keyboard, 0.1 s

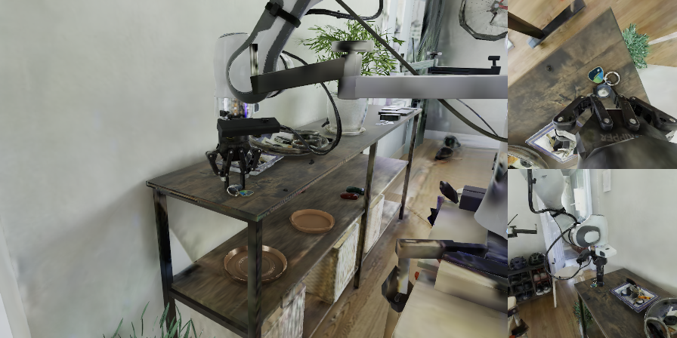R -47 309 790, 0 100 0, -94 0 -35, 37. Camera 322, 0 32 95, 100 0 0

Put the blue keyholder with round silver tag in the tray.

> d1 r5 w1 x36
